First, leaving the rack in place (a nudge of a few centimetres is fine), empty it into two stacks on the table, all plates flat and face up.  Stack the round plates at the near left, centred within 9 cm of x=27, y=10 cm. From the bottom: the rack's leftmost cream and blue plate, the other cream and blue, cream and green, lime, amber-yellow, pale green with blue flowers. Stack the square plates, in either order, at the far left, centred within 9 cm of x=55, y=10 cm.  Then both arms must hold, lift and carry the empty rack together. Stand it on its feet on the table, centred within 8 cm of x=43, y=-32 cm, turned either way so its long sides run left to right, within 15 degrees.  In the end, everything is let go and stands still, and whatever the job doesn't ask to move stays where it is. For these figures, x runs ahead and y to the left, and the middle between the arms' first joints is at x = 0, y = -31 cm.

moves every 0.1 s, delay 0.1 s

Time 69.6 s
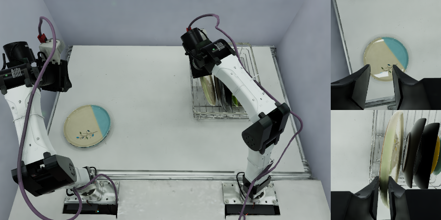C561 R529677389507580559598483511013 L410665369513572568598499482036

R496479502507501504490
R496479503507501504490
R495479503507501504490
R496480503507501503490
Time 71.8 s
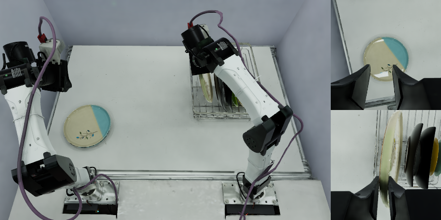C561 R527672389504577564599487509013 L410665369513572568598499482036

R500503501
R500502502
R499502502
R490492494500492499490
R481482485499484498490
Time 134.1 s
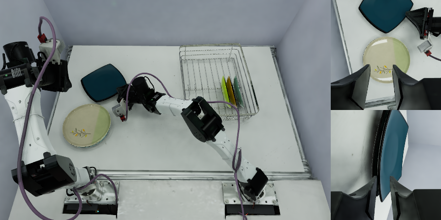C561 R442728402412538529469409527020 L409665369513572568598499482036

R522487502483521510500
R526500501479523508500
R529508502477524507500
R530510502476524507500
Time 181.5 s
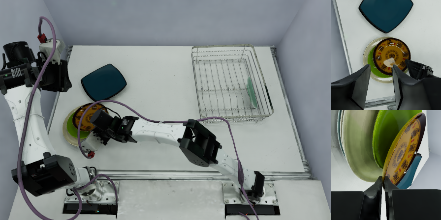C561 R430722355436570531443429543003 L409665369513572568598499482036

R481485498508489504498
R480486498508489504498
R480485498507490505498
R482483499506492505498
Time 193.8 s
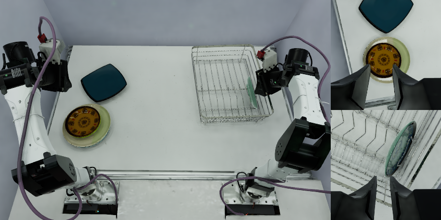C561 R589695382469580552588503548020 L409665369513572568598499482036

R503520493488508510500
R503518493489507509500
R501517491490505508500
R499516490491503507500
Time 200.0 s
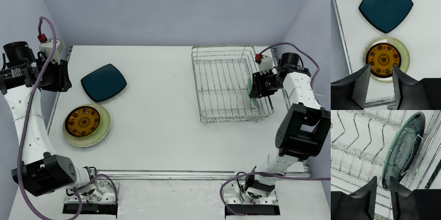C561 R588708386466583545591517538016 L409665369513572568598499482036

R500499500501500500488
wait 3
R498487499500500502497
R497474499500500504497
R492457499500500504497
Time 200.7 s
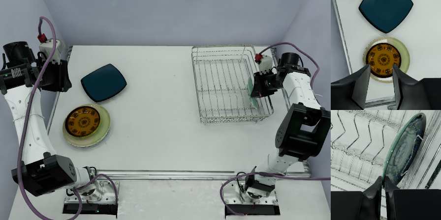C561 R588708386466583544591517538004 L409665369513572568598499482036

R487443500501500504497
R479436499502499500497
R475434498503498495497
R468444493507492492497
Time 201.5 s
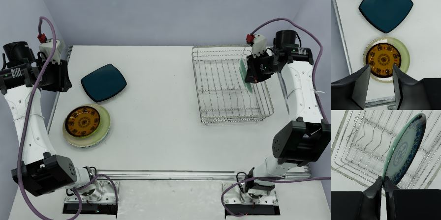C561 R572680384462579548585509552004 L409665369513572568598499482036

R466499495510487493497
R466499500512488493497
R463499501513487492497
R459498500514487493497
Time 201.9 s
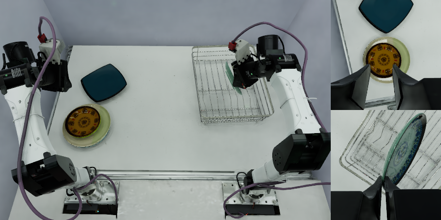C561 R559680379460579546576501565004 L409665369513572568598499482036

R459497502515487493497
R460499503515488493497
R472498506513492495497
R471499507513492495497
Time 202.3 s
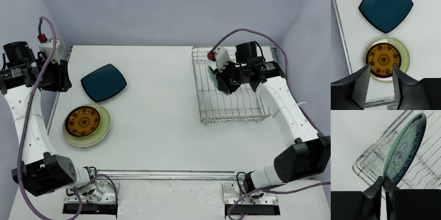C561 R545682375457577546565491576004 L409665369513572568598499482036

R469500506514492495497
R463501504515490495497
R468499505513492496497
R468498506514492497497
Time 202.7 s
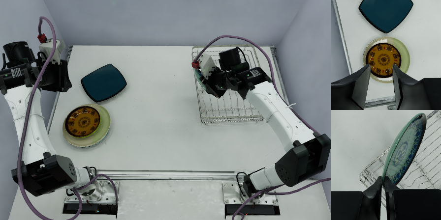C561 R534684372455576546555483582004 L409665369513572568598499482036

R467498508515492497497
R461502506515490496497
R466500505513491497497
R465501507513491497497
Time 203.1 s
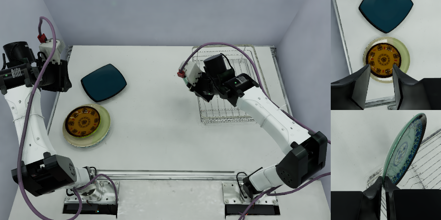C561 R524685370452574547545475586004 L409665369513572568598499482036

R465506509513492496497
R459511507513491495497
R465512507511492495497
R463511506511492495497
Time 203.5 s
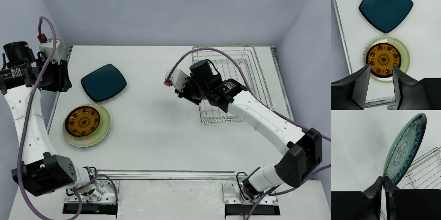C561 R511687367448571547532466588004 L409665369513572568598499482036

R463509508512492496497
R457510507513490496497
R463508508512492497497
R461507507512491497497
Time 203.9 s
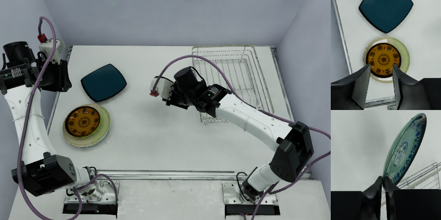C561 R501692365446571545520459589004 L409665369513572568598499482036

R460504508513491498497
R453504507514490497497
R459501507513492499497
R456497508514491500497
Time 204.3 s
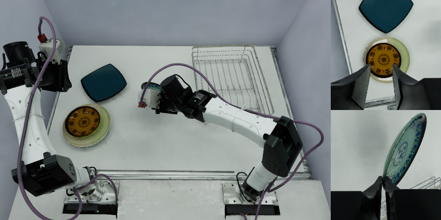C561 R491698362446572543507454588004 L409665369513572568598499482036

R455493509515491501497
R449493509516490501497
R456493509514492501497
R455496506513491500497
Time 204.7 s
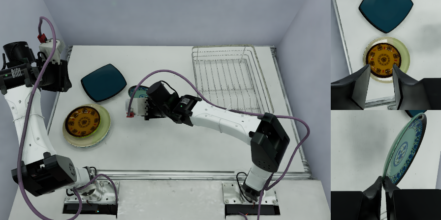C561 R480700361443571542496447585004 L409665369513572568598499482036

R455495507513491500497
R448495507515490500497
R456496506513492501497
R456498504513491501497
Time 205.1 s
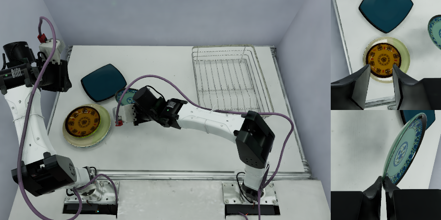C561 R470702360441570540487442581004 L409665369513572568598499482036

R455498505513491500497
R448497506514489501497
R455495506512491502497
R456498502512490501497
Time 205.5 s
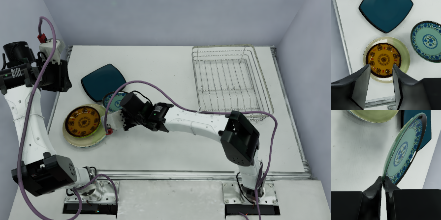C561 R457706358439569538475437573004 L409665369513572568598499482036

R455499502513490500497
R448500502514488500497
R458501501512491500497
R459504500512490499497
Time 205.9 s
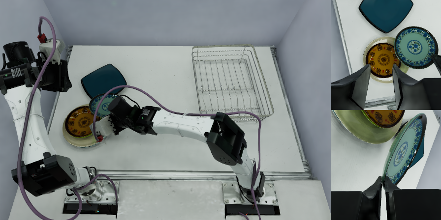C561 R447708357436568536466433566004 L409665369513572568598499482036

R459504501512489498497
R453502502513488499497
R465503501511491499497
R472508498510490497497
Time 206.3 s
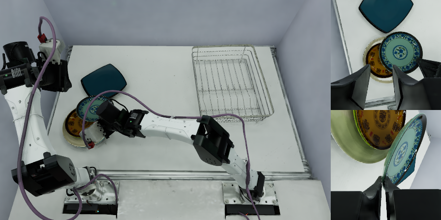C561 R434710356433566534457428555004 L409665369513572568598499482036

R476508498509490496497
R473506501510490497497
R474505501509491498497
R480506499507492498497
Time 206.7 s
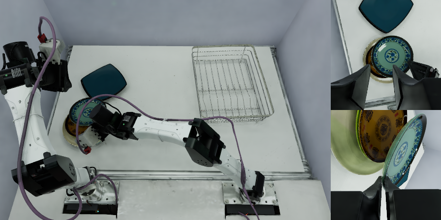C561 R430713355433566533451427547004 L409665369513572568598499482036

R483506498507492498497
R486505498507492499497
R486505499507491499497
R485505500507491499497
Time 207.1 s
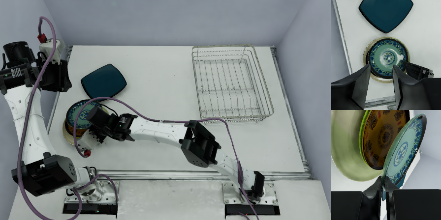C561 R427715355433568531445427540004 L409665369513572568598499482036

R484506500507491499497
R484506500507491499497
R488504500506494500497
R490501500504496501497
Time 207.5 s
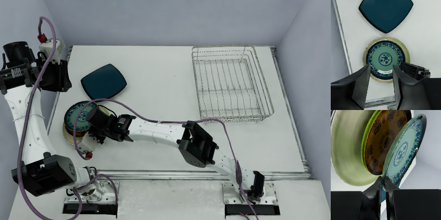C561 R425717355433568529440427532004 L409665369513572568598499482036

R491499500503497502497
R491498500503498502497
R492498500502499502497
R492498501502499502497
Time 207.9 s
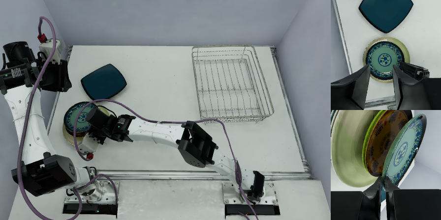C561 R424717354433568528438427530004 L409665369513572568598499482036

R493499501502499502497
R495499501
R497499501
R497497501
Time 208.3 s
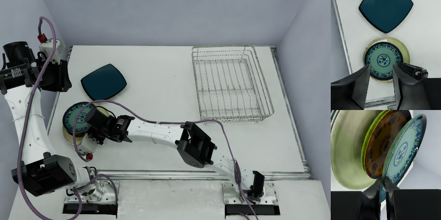C561 R423718354432568528438427528004 L409665369513572568598499482036

R497496502
R498497501
R499498501
hold
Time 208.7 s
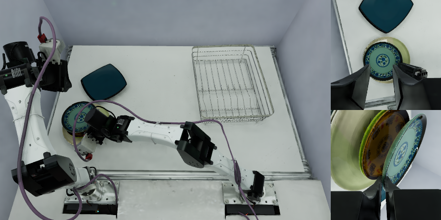C561 R422717354431567529439426528004 L409665369513572568598499482036

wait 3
R502506499500500499497
R503510498501499498497
R504514497501498497497
R505515497501498497497
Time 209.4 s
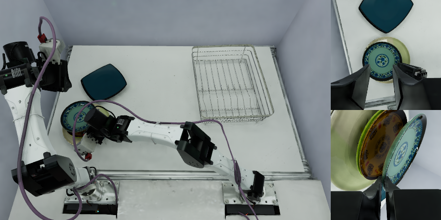C561 R422717355430566529440425527004 L409665369513572568598499482036

R506517497500499497497
R506516498
R505515498
R504514498
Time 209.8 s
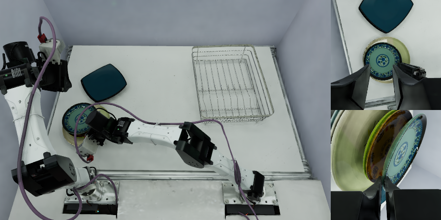C561 R422720354431567529439425526004 L409665369513572568598499482036

R504513498
R503510499
R504511498
R505511498
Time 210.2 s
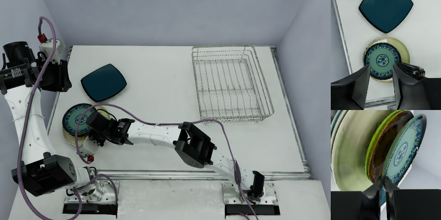C561 R422721354430566529439425526004 L409665369513572568598499482036

R505511498500500497497
R506512498499500497497
R506512498499500497497
R506510498499500497497
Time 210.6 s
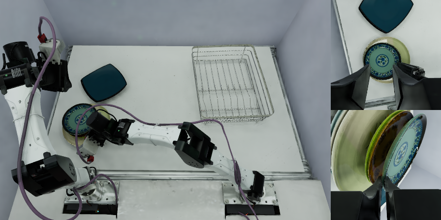C561 R422722354430566529439425526004 L409665369513572568598499482036

R504505499
hold
R500498500
R500498500
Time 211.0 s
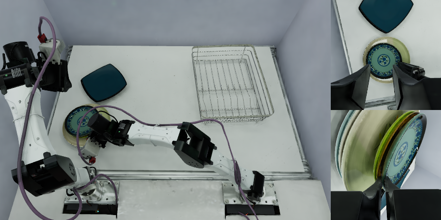C561 R423725354432568528438426526004 L409665369513572568598499482036

R501498500
R500498500
R500498500
R500498500
R500498500
R500498500
R500498500
R500498500
R500497501
R500497501
R499497501
R499497501
R499497501
R499497501
R499496500500500499514
R500494501500500498507
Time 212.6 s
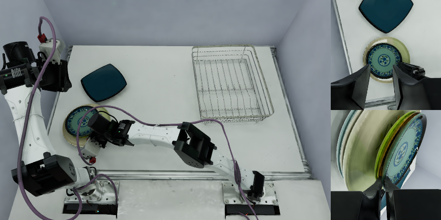C561 R424725353432568528437427526004 L409665369513572568598499482036

R501492500499500497511
R505498498498500494500
R512502495497500492506
R517504493497500491500
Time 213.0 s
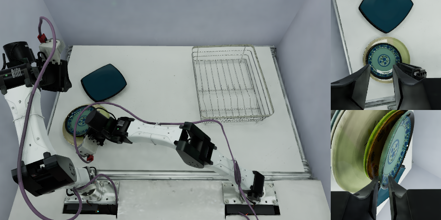C561 R423719354432568528438426526015 L409665369513572568598499482036

R525502490497500491500
R531492488497500492500
R538480490495506499500
R540468495494513506500
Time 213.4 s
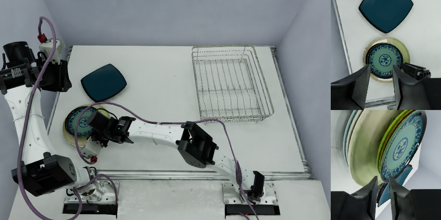C561 R429721352438574526432432528018 L409665369513572568598499482036

R542468503493518511505
R541471512492521514505
R534482514493519512500
R537490520493519511500
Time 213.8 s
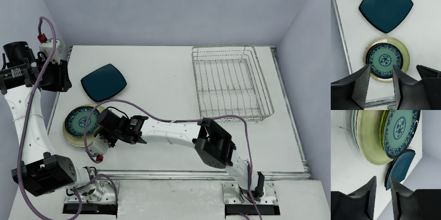C561 R441710349436570531442429540022 L409665369513572568598499482036

R540493526493519511500
R546495527493519511500
R547491529493519512505
R545488528494518513505
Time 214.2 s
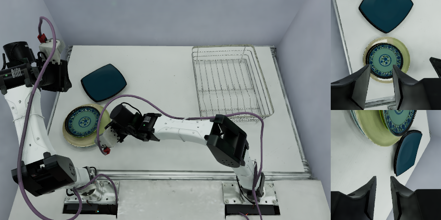C561 R451710355436568536453428551023 L409665369513572568598499482036

R544488527494517513500
R533493521495514510500
R534497520494513509500 L509510507499495500500
R535499520494513509500 L518520513498490500500
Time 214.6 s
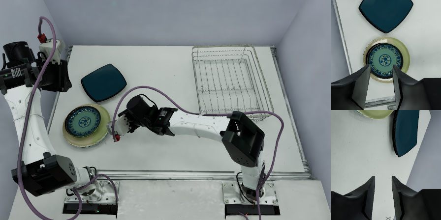C561 R463705362435563544469426560026 L409665369513572568598499482036

R543502521493514509500 L525529519498486500500
R537501519494512508500 L517521517500485500500
R535498519494512509500 L509518518502482501494
R535499518494511510500 L507519520503480501494
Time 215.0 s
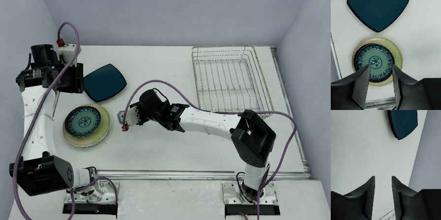C561 R473704369438560550481427565026 L418675372510576564599497488036

R540503519493512510500 L511527521502479501495
R535504516493510508500 L510522518502483501500
R534503517494510509506 L507523520503482501500
R534503516493510509506 L507527522503480501500
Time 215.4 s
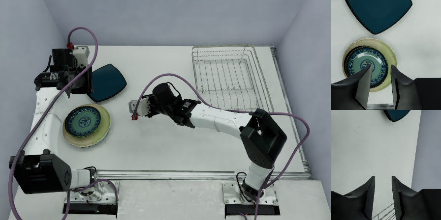C561 R484703375440558555494428569027 L424682376502577564600498500030

R540505517493511510505 L511536523501479501500
R534504515493510508500 L510530519501483500500
R534504515494510509500 L508528520502482501500
R533504515493510509500 L507527520503481501500
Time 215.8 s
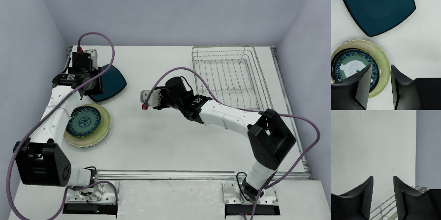C561 R495701382442555560508431572032 L429693381493578562599498514030

R539506516492511510500 L511533522502480501500
R534506514493510508500 L510529517501483501500
R535506513494510509500 L509531517501482501500
R534506513493510509500 L509529517502481501500
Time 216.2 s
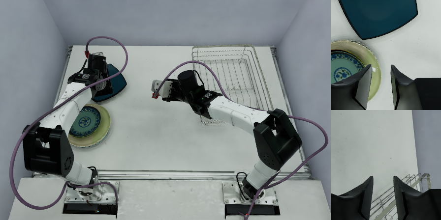C561 R504700388445554564520434573032 L434702385486579559597499525030

R539507515493511510500 L512534519502480501500
R534506514493510509500 L509530515501483502500
R534506512493510509500 L507528515502483502500
R532506511493509510500 L505524515503482502500
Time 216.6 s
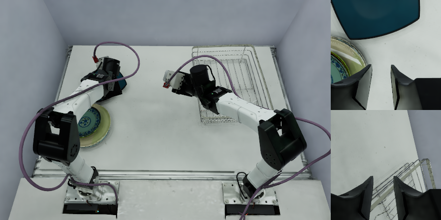C561 R515700394449553568532439572032 L439713388478581554593500537030

R537505514493510510500 L507526518504482502500
R533505512494509509500 L506520516504485502500
R533504512494509509500 L503517515504486502500
R531502513494509510500 L499515514505486502500
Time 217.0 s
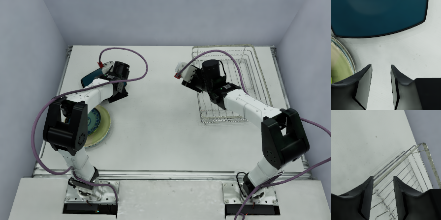C561 R526700400453552571545445570032 L442724390471583549587502549030

R536501516493511511500 L498518515505486502500
R531501514494509509500 L498516512504488502500
R530499516494509509500 L498514510504491503500
R529502516493509510500 L497510510505494503500
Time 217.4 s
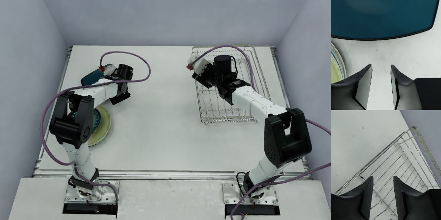C561 R537698406458551575556450566032 L442730392467583545582502557030

R535506519491511511500 L496511511505496503500
R530511516491509509500 L496511508504496503500
R530516515490509508500 L494514505502497503500
R530518514489509509500 L491516503501497504500
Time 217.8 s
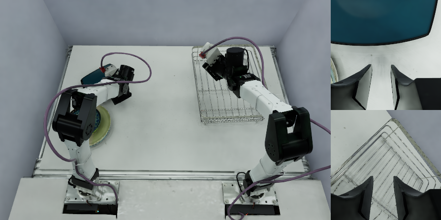C561 R547694412462549579567455560032 L443732395467581548582498558030

R535516518489510510500 L490518503501497504500
R531515515490509509500 L490516502500497504500
R531516515490509509500 L488512503500497504500
R530517514490509510500 L486508505500497504500
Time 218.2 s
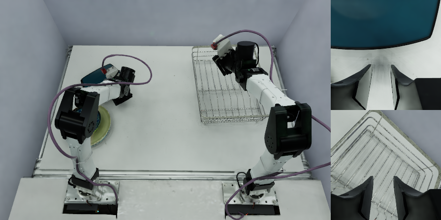C561 R558693418468550581576462554032 L443736396468581548582498558030

R534517518489510511500 L484506508500497504500
R531518514490509509500 L485505507500498504500
R531519514490510510500 L485502509500499504500
R530520514489510510500 L486500511501499504500
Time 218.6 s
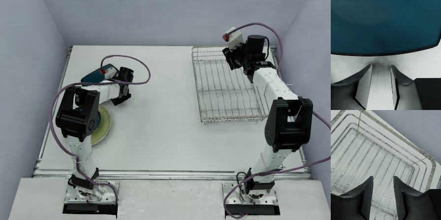C561 R568693424473550582583469547032 L441738397466581548581499559030

R534519518489511512500 L485500513501499504500
R531519515490509510500 L487500511501499503500
R533522513490510510500 L487500511500500503500
R532524513489510511500 L486500511
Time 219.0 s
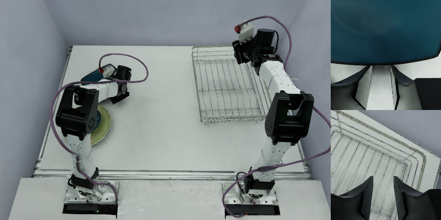C561 R577692430477551583589476539032 L439738399465581548580499560030

R535524518489512512500 L486500513
R529524513490510511500 L488500511
R531529511489511512500 L486500512
R529531510489511512500 L484500512500499503500
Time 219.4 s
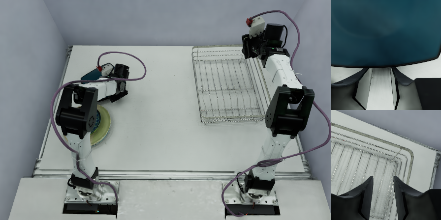C561 R587693437482553583594484530032 L437738402466581548581499559030

R530529514489512512500 L483500513501499503500
R526529510490510511500 L483500512501498503500
R523531505490510510500 L485500509501498503500
R518531502490509510500 L488500508501499503500
